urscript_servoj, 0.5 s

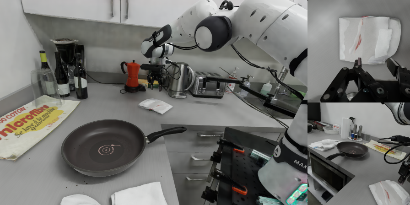R joints -22 61 -23 -59 19 113 54, 609 -453 116, -8 1 -100, 99 -13 -8, 60. Camera 270 465 463, 32 -85 -41, -92 -39 9
servoj([-0.3921, 1.0732, -0.4093, -1.0308, 0.3361, 1.9793, 0.9443])
rq_move(82)

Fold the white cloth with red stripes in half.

servoj([-0.3266, 0.7504, -0.4237, -1.5162, 0.3765, 2.2155, 0.8369])
rq_move(83)
